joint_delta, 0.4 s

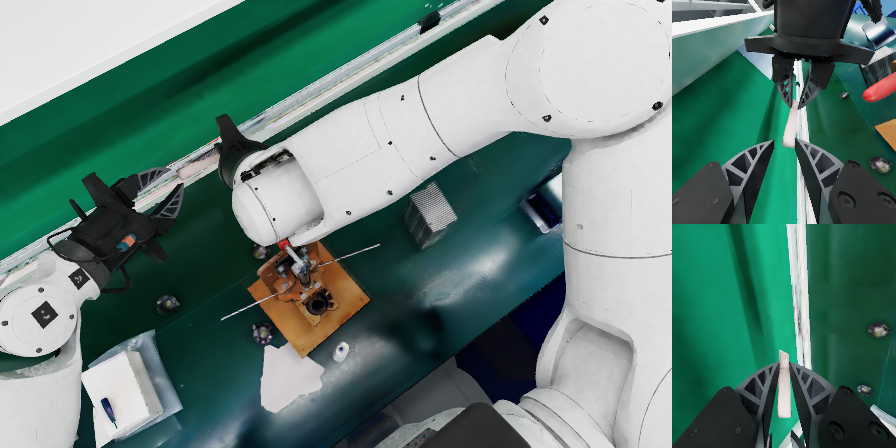R joints 37 -72 -47 -110 -90 -42 24, 525 -36 332, 73 5 -68, -68 11 -72, 12. L joints 52 -44 -54 -99 -8 0 -46, 524 51 351, 45 -81 -37, -72 -9 -69, 35. Camera 148 12 975, 28 -19 -94, -57 -82 0

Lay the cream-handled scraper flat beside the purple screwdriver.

R500500500500500500500488 L434496537522552462429501
